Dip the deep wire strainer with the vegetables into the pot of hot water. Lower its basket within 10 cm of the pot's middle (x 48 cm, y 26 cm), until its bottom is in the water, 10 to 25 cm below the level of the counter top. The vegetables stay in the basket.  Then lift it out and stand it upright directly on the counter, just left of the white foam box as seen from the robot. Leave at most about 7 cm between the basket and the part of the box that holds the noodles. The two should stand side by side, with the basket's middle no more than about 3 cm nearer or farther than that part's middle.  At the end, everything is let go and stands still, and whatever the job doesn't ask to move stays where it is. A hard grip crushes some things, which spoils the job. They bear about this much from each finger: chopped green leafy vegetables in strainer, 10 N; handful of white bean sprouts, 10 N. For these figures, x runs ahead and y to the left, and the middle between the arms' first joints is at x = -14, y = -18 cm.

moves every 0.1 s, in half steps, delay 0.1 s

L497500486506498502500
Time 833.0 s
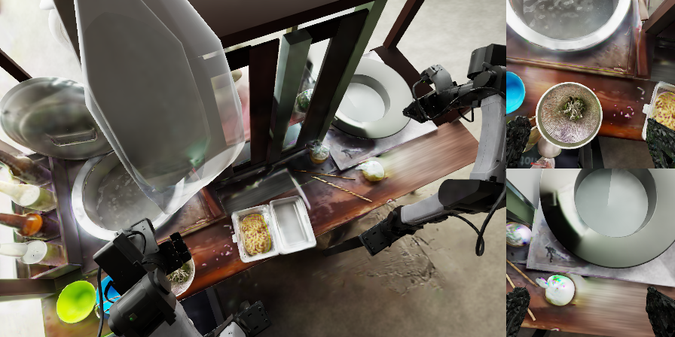C567 R619665374478587545586495551094 L440664267484590540586492551094

L493502474512494503500
L489500450526490507494
L490490434540490512494
L489482426551490517492
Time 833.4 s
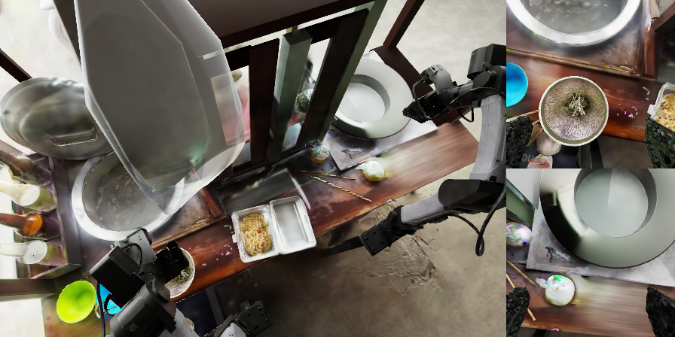C567 R619665374478587545586495551094 L438668261481589542582490557091

L488478430556494520495
L479480436558500521490
L470482443560504522492
L453486451556510524486
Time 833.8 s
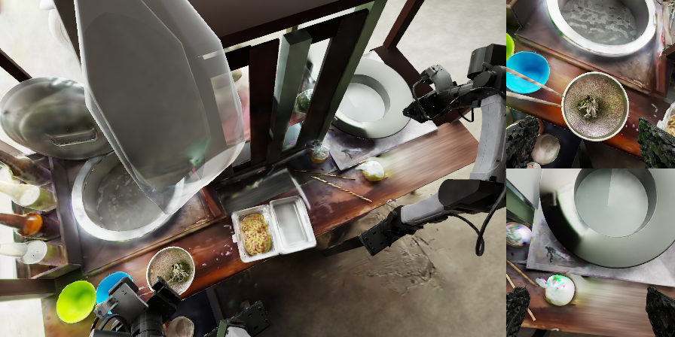C567 R619665374478587545586495551094 L433669239465574558569479569078

L442486460554514528490
L444482480545516527490
L451482492537516524495
L474480507525516521500
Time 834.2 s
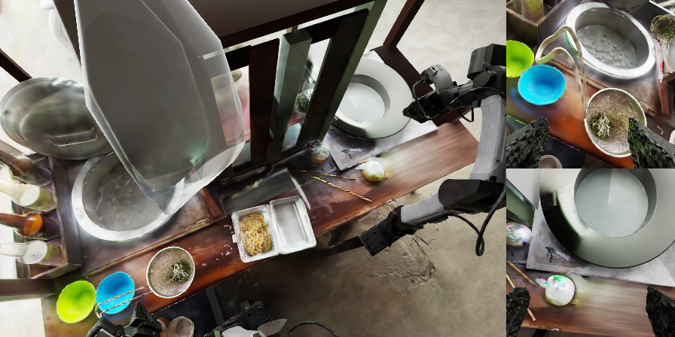C567 R619665374478587545586495551094 L423671230460559570569469566064

L492474512517512518500
L502476516513510513500
L504482512511508509500
L505484510510508507500
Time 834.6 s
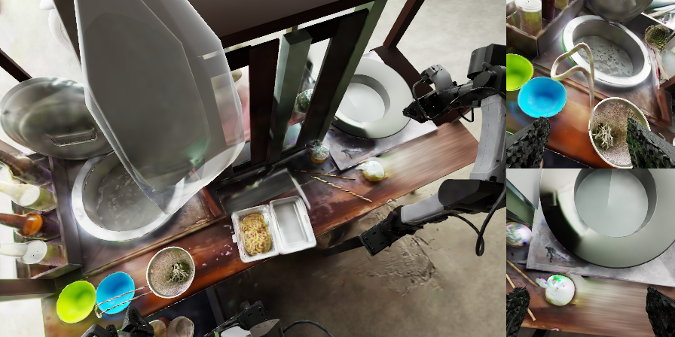C567 R619665374478587545586495551094 L421670230459555573572470563064

L505486510510506507500
L506488509508506505500
L506492506506504502500
L505496503
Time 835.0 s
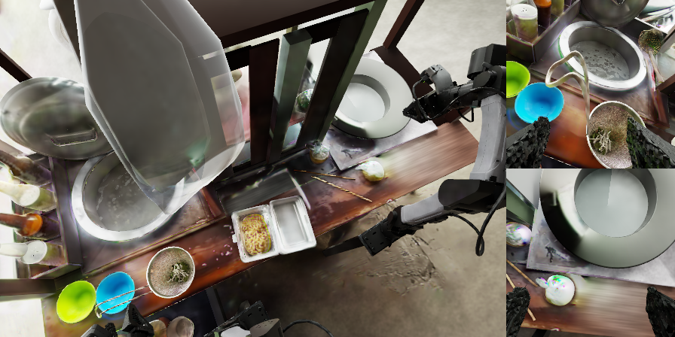C567 R619665374478587545586495551094 L422669231459551576575471560064

L503500502
hold
hold
hold
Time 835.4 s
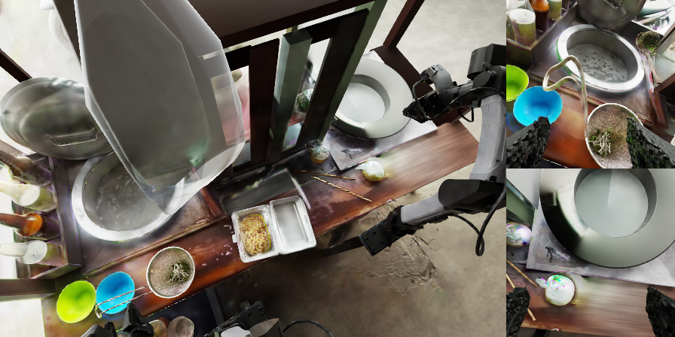C567 R619665374478587545586495551094 L422668231460550577575471559064

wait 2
L492512512499498497495
L483520522498498499495
L470532535498496499492
L457532541495492504494
L450524532495488508494
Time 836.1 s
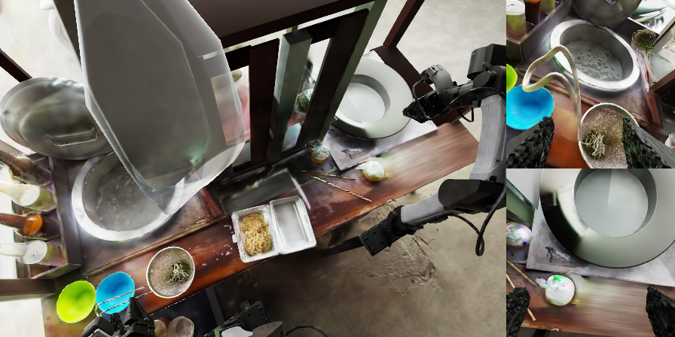C567 R619665374478587545586495551094 L421673236464550579575466556056

L448514521493486510500
L456500505495486511482
L465492499495488511483
L474492495495490508491
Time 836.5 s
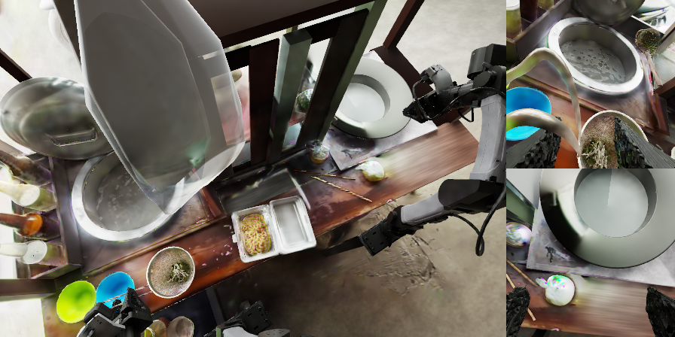C567 R619665374478587545586495551094 L417677240463550578574466558040

L479492496495492508500
L483494496495494508500
L485494497495494508500
L488496497496494507465
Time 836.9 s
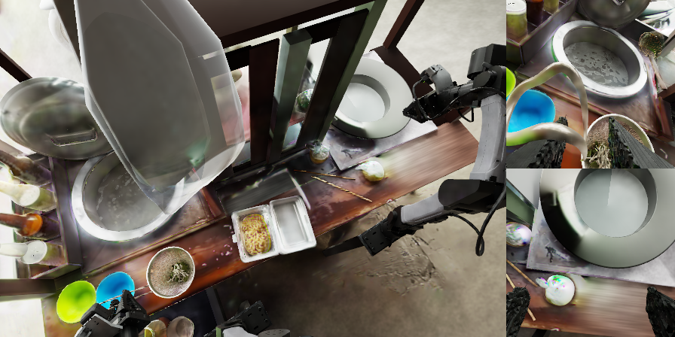C567 R619665374478587545586495551094 L416676240460550577573468560035

L492496497497496505465
L497496498498498503486
L499494502
L499494502
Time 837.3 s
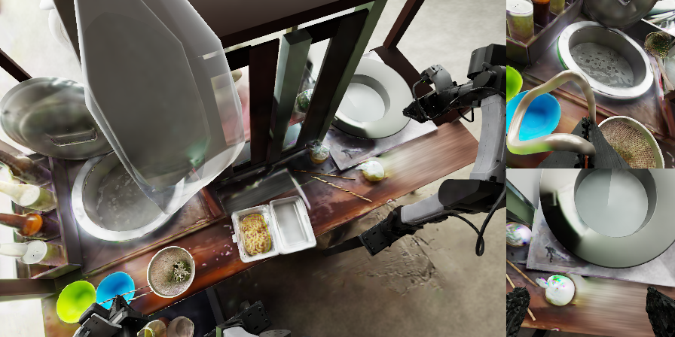C567 R619665374478587545586495551094 L415677240458551575572469562003

L499494502
L499480502
L499468502
L498446503
L497428508
L500436514
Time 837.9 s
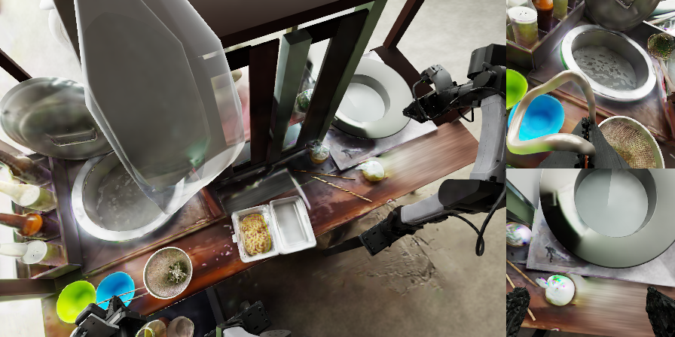C567 R619665374478587545586495551094 L414670239455550574574474563003

L502456516504502491498
L505484510504500486498
L504494505505500484498
L503498502506500487498
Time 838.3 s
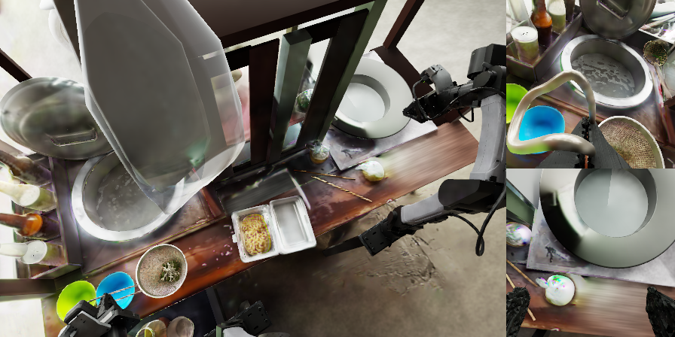C567 R619665374478587545586495551094 L413665241455550574574475562003

L502496504505500489498
L502492504505500492498
L502492504505500492498
L502494504504502493498
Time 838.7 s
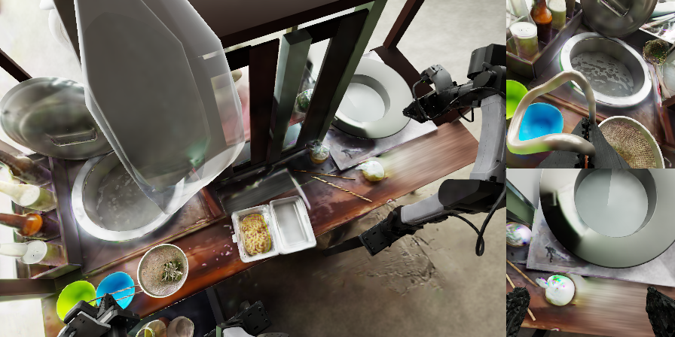C567 R619665374478587545586495551094 L413665241456551574573473562003

L504496505503502495498
L505498503
L505498503
L502496504
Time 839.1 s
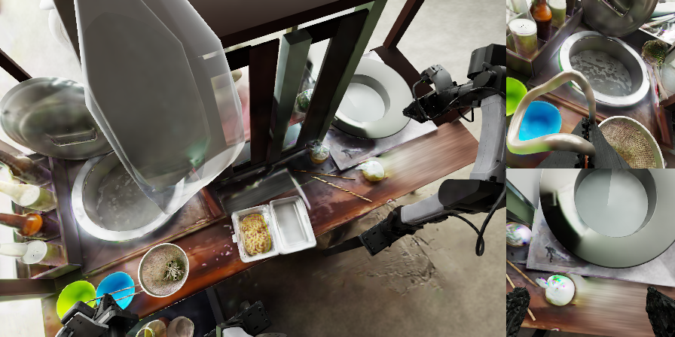C567 R619665374478587545586495551094 L413665241457552574572471563003

L502496504
L502494504
L501496503
hold
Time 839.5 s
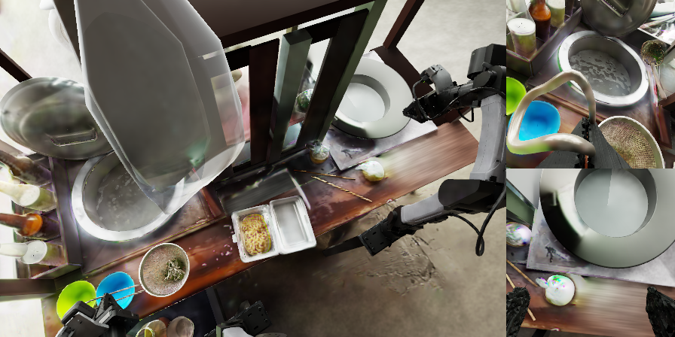C567 R619665374478587545586495551094 L414665241457551574572470562003

hold
hold
hold
hold
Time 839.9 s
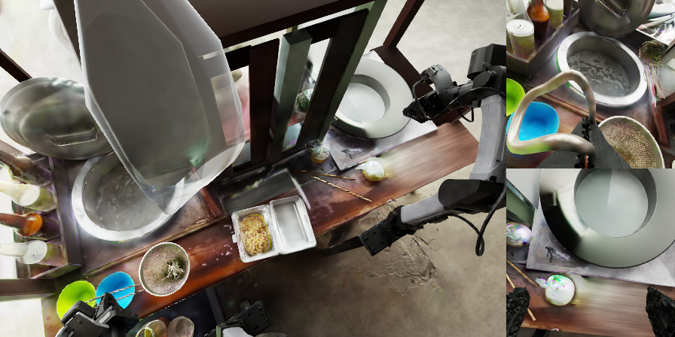C567 R619665374478587545586495551094 L414665241458551575573470561003

L487498516
L474496533
L448490562499496502498
L421486578498490503498
L396478590496484507498
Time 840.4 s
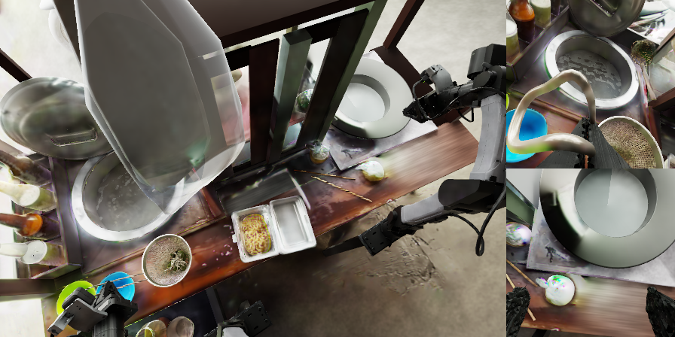C567 R619665374478587545586495551094 L411665252465551578576466556003

L380474594497478508498
L372470594498474511498
L371468595499472513498
L371466595499472513498
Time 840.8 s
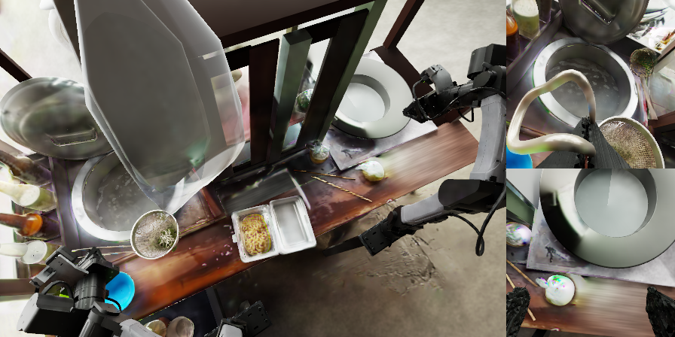C567 R619665374478587545586495551094 L399664269466553578575465557003

L372464598500474514498
L372464598501474513498
L375466598501476513498
L380488596500476512498
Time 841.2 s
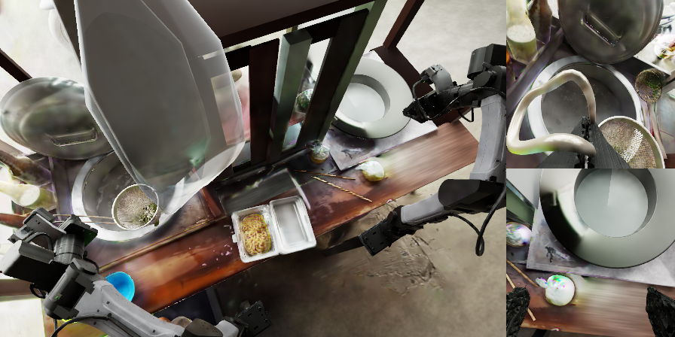C567 R619665374478587545586495551094 L383661288463553576573466559003

L388516592499476509498
L410570568497478505498
L426610548495478504498
L445632519496480507498
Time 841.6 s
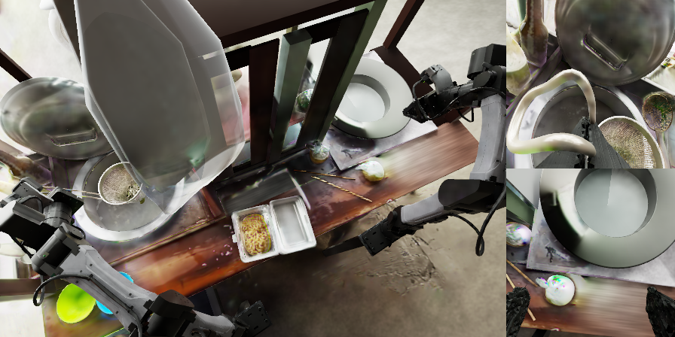C567 R619665374478587545586495551094 L369669306461554575571466562003

L451636506500482512498
L457634501504484517498
L458622499506484520498
L456604502508486524498
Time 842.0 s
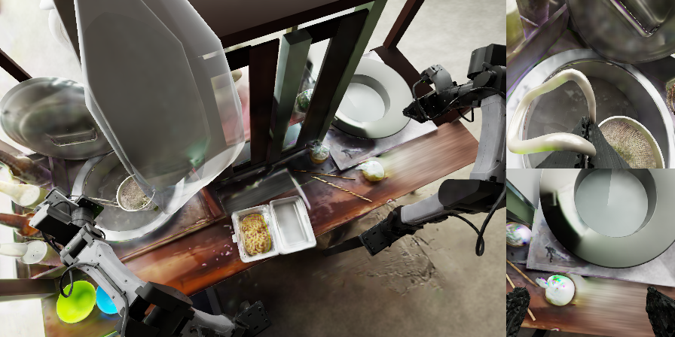C567 R619665374478587545586495551094 L369697306463559572568464564003

L456596502508486524498
L457570501508486524498
L461550498506486523498
L462516497506486523498
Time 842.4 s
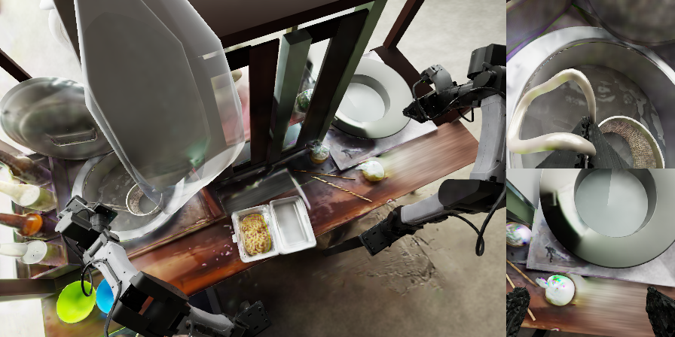C567 R619665374478587545586495551094 L368712307462558572568465564003

L466496494506486520498
L469488492504488519498
L473494490502488516498
L476498489501486513498
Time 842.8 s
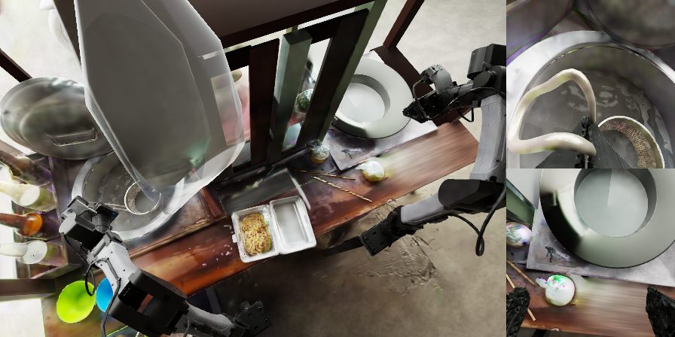C567 R619665374478587545586495551094 L367713308459554574569466563003

L477502488500488512498
L479500489500488512498
L481494492501490510498
L484492495500494507498
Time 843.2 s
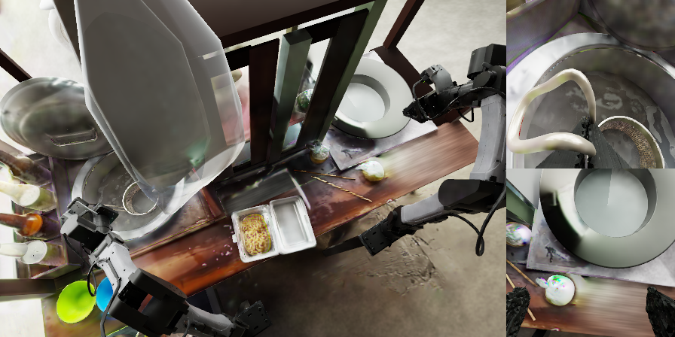C567 R619665374478587545586495551094 L366714307455553572568468566003

L489494498
L496498500
hold
hold
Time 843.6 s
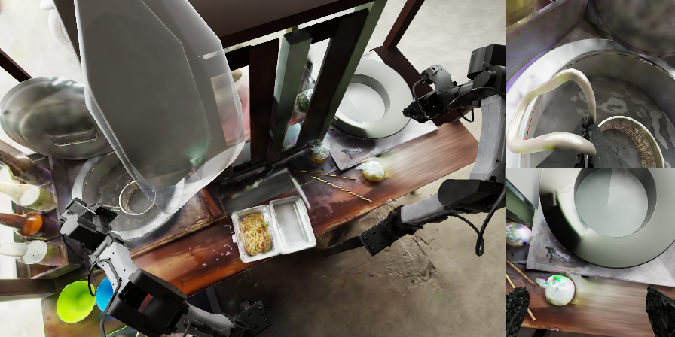C567 R619665374478587545586495551094 L364713306452552571567470567003

hold
L499478502
L501454503
L501410503
L502370501
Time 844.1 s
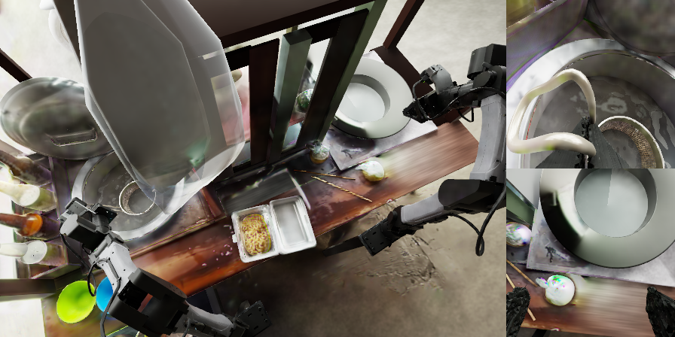C567 R619665374478587545586495551094 L364712307453553571567470568003

L504330498
L510306495
L520288487
L528286482
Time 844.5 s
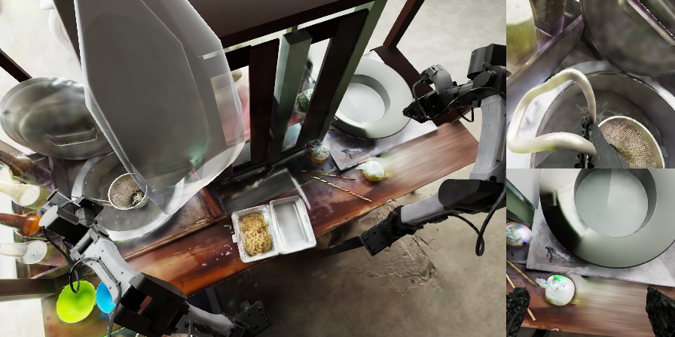C567 R619665374478587545586495551094 L360691309452551571568470567003

L557306463499504497498
L583330446497506493498
L618384421495512490498
L644414407495518490498
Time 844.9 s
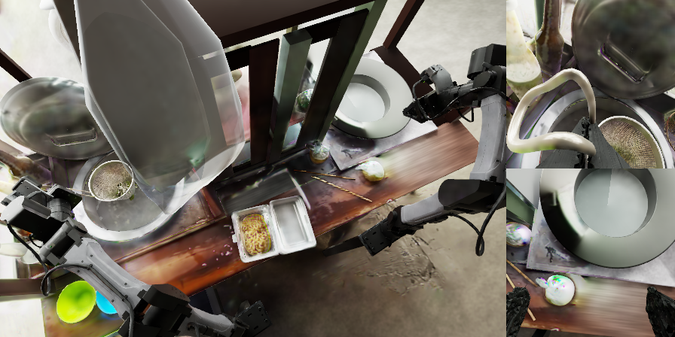C567 R619665374478587545586495551094 L363668306450549572568471567003

L660444396497522493498
L659462391499524497498
L654478395500526500498
L651484403502528501498
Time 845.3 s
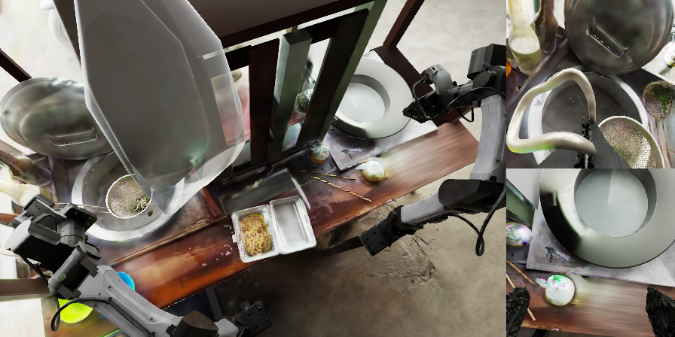C567 R619665374478587545586495551094 L386661289457553573571469563003

L652486405503528502498
L655488408503530502498
L660492408502530501498
L663496410501532498498
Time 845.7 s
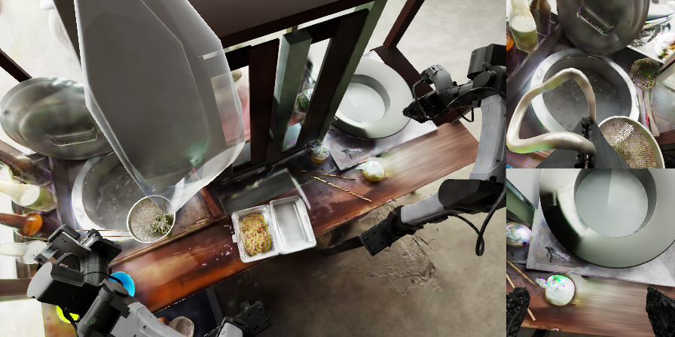C567 R619665374478587545586495551094 L402660275461551576575470559003

L665508411500532496498
L667518415500534493498
L658546436501532491498
L651570458500532488498
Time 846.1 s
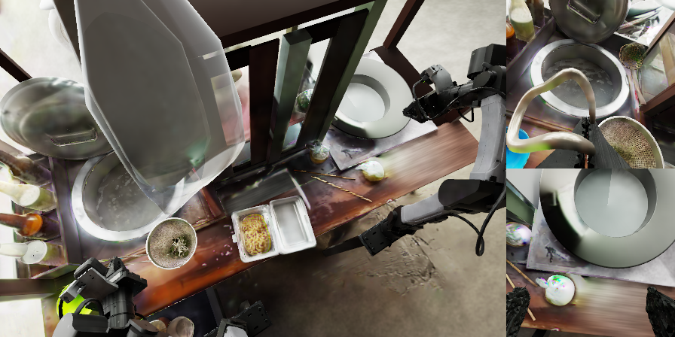C567 R619665374478587545586495551094 L420659259464550579580473554003

L625590488501528487498
L597592505503524488498
L566572512505518489498
L545548512506514494498
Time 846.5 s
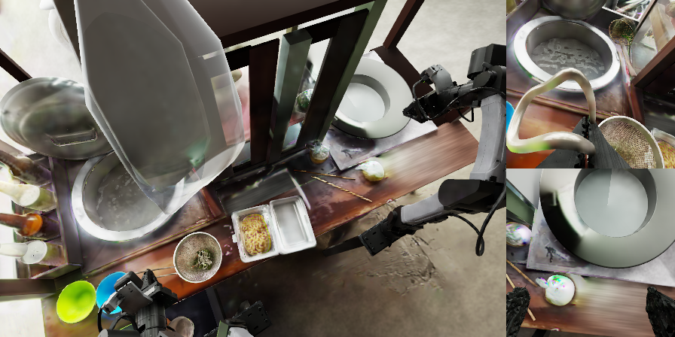C567 R619665374478587545586495551094 L435675254472554580582470549003

L532514513507514500498
L530502512509512501498
L531500511507512500498
L534502510507512497498
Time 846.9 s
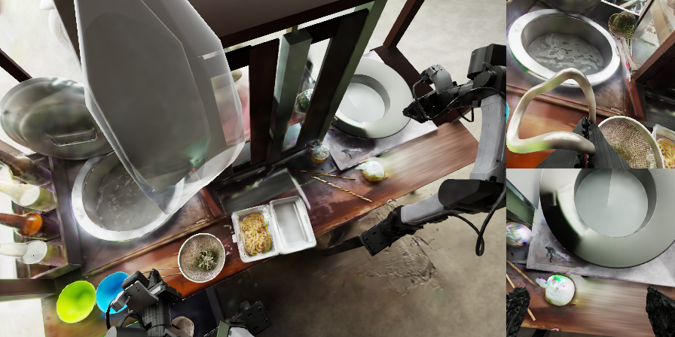C567 R619665374478587545586495551094 L435676254471552580583471548003

L534502510505512496498
L534502510506512494498
L531502508506512494498
L524504506504508493498
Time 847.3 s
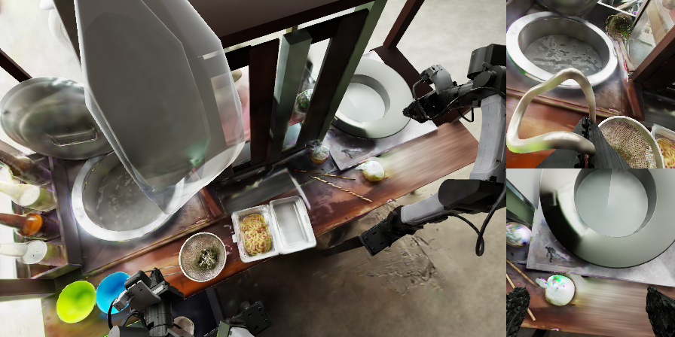C567 R619665374478587545586495551094 L436676255473550582584471545003

L518506502502506494498
L512506500499502494498
L507504500
L503502499
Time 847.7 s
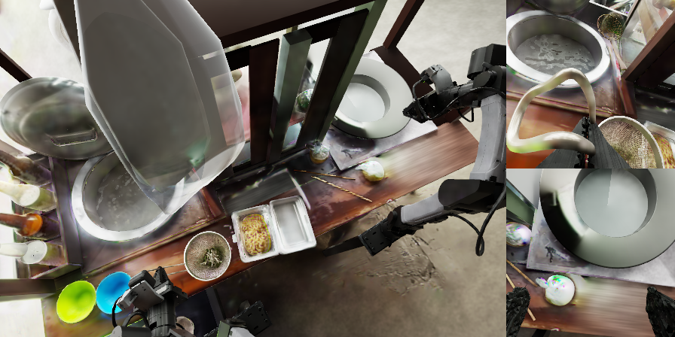C567 R619665374478587545586495551094 L439676256476550583585469543003

hold
hold
hold
hold
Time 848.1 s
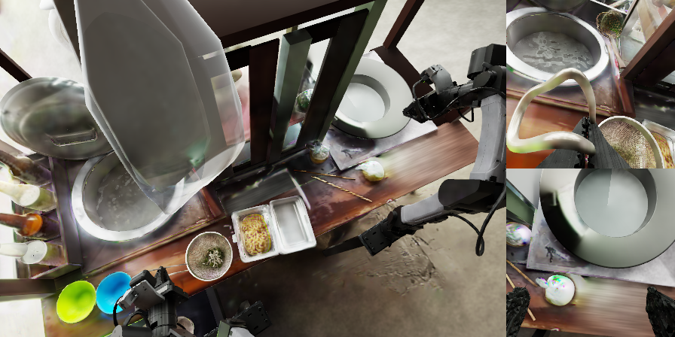C567 R619665374478587545586495551094 L439677256477551583585468543003

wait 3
L497498498
L497498498
L497498498499500502533
L497498498499500502533
L497498498500498500523
hold
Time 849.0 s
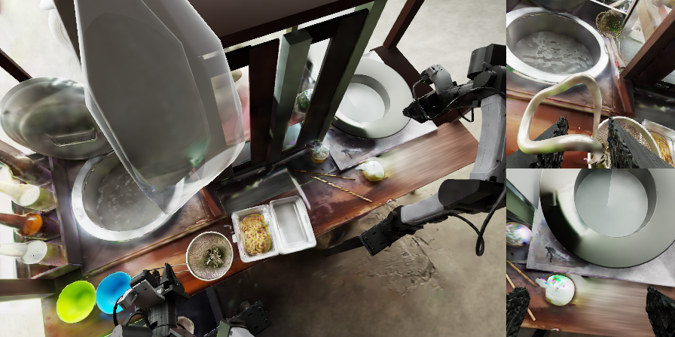C567 R619665374478587545586495551094 L439677256477551583585468543035

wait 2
L505490482500500500508
L511480464500500500508
L523466439500502500518
L537464424499506497514
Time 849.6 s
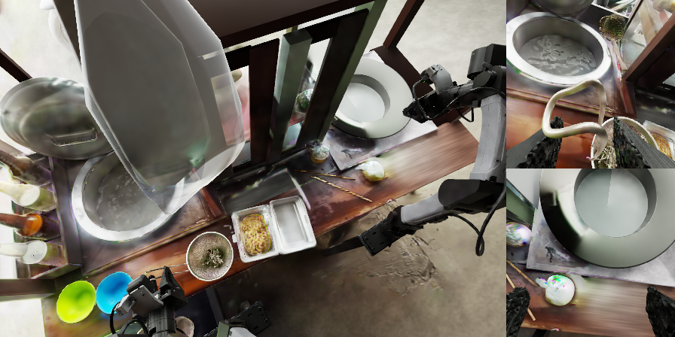C567 R619665374478587545586495551094 L439671250472549582584472546049

L547472435500510496514
L552488457502516489507
L553500489505520489500
L546502503507516490500
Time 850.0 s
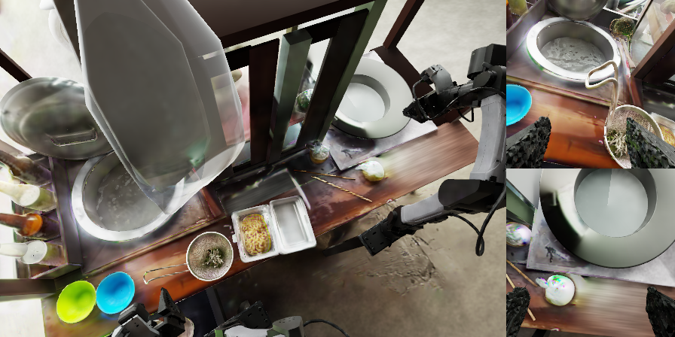C567 R619665374478587545586495551094 L440666239469552580584474549062

L534502510507512493500
L523502508507508493500
L515502507507504493500
L511502505507502493500
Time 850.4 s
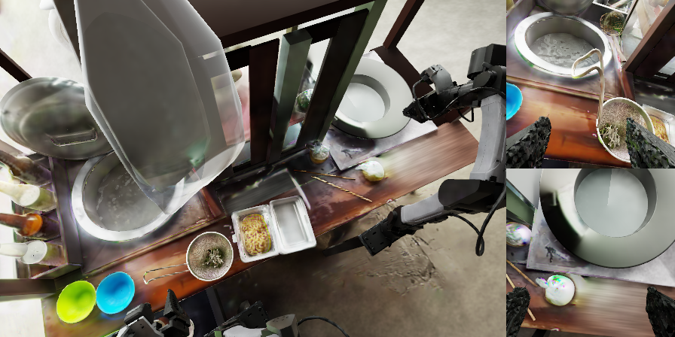C567 R619665374478587545586495551094 L443667240475552582586473543062

L509502504507500493500
L509504504505500492500
L509504504504500491500
L511506505505500489500
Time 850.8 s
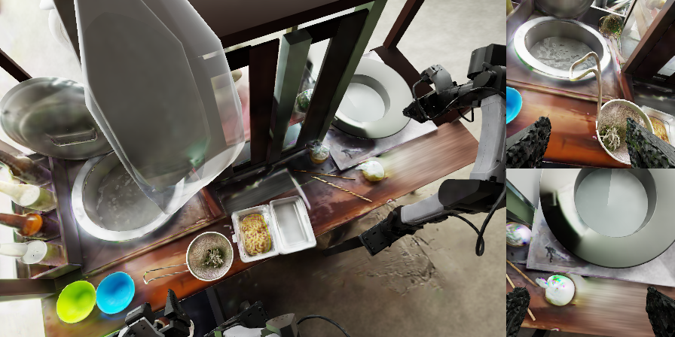C567 R619665374478587545586495551094 L443666240474550583587474543062

L511506505502500489500
L512506503502500489500
L511508502502500489500
L511508502502500489500
L512506503502500489500
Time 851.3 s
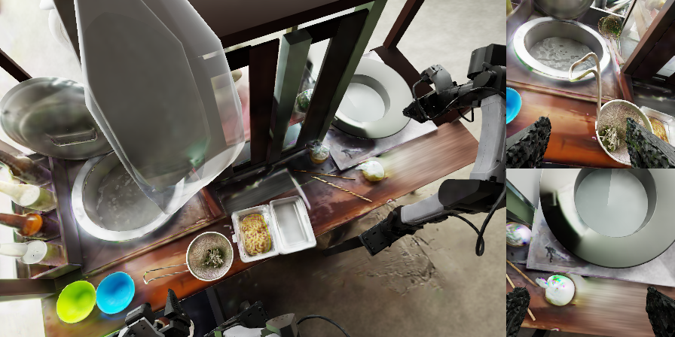C567 R619665374478587545586495551094 L443666240474550583587474542062

L512504503501500491500
L512502503501500491500
L511502502503500492500
L511502502501500491500
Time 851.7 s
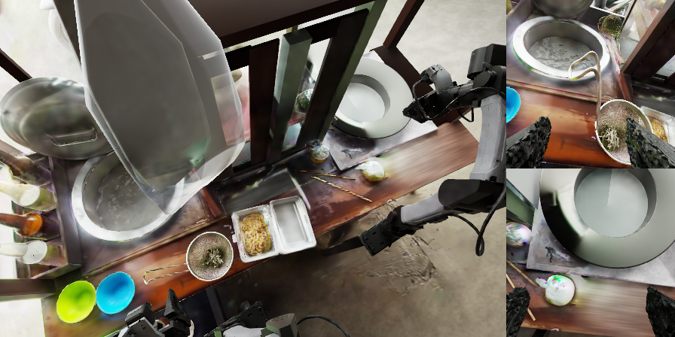C567 R619665374478587545586495551094 L443666240475550583587473542062

L512502503501500491500
L512502503503500492500
L512502503503500492500
L512502503503500492500
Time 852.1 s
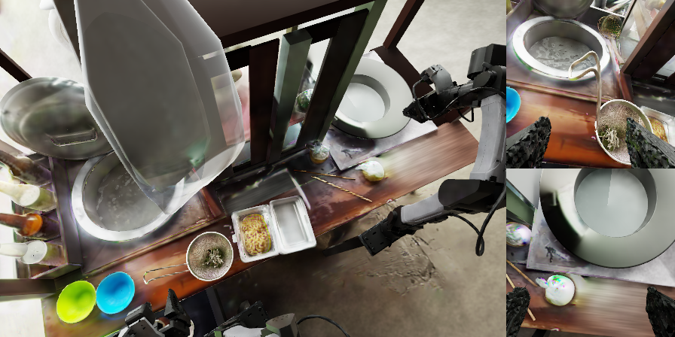C567 R619665374478587545586495551094 L443666240475550583587473542062

L512502503503500492500
L512502503501500491500
L511502502501500491500
L512502503503500492500
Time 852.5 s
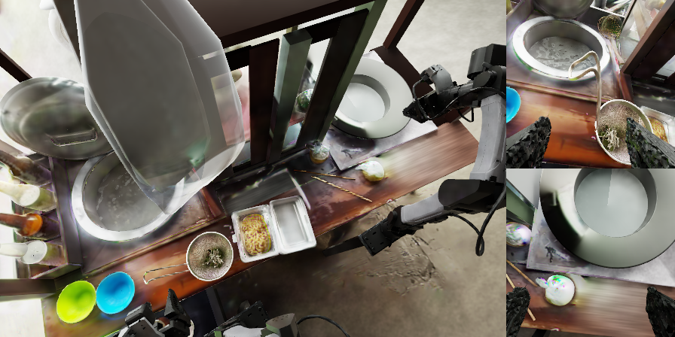C567 R619665374478587545586495551094 L443666240475550583587473542062

L512502503503500492500
done
